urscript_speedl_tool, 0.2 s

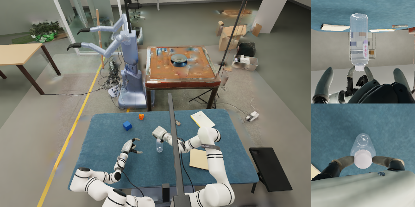R 2 1057 576, 1 100 -1, -71 2 70, 33, tips 5 98 123, -4 129 139, -16 84 83, -30 82 72, -46 85 63. L -153 1100 543, 93 24 26, -27 0 96, 93, tips 25 68 142, 31 150 143, 36 81 84, 45 81 68, 59 83 57. Camera 1236, -2 74 67, 100 3 0

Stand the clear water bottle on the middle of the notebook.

speedl(in_tool([-0.066, -0.115, -0.036, -0.01, 0.00, 0.00]), a=5) # right
rq_move(255) # right
set_thumb([0.000, 0.000, 0.000]) # right
set_index([0.000, 0.000, 0.000]) # right
set_middle([0.000, 0.000, 0.000]) # right
set_ring([0.000, 0.000, 0.000]) # right
set_little([0.000, 0.000, 0.000]) # right
speedl(in_tool([0.000, 0.000, 0.000, 0.00, 0.00, 0.00]), a=5) # left
rq_move(0) # left
set_thumb([0.000, 0.000, 0.000]) # left
set_index([0.000, 0.000, 0.000]) # left
set_middle([0.000, 0.000, 0.000]) # left
set_ring([0.000, 0.000, 0.000]) # left
set_little([0.000, 0.000, 0.000]) # left
